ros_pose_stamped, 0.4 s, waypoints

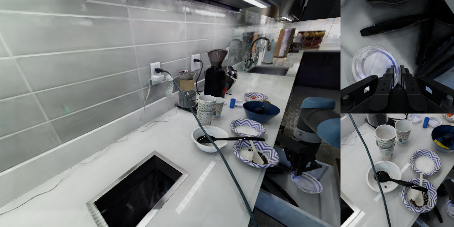R 490 -47 -78, -12 -2 -99, 98 17 -12, 10. Camera 94 433 426, 88 5 -48, 2 -100 -6
pose: {position: {x: 0.4900, y: -0.0469, z: -0.0781}, orientation: {x: -0.644, y: -0.763, z: 0.048, w: 0.037}}
gripper: {position: 0.0103}

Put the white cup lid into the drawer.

pose: {position: {x: 0.4871, y: -0.0478, z: -0.0829}, orientation: {x: -0.644, y: -0.762, z: 0.049, w: 0.040}}
gripper: {position: 0.0005}
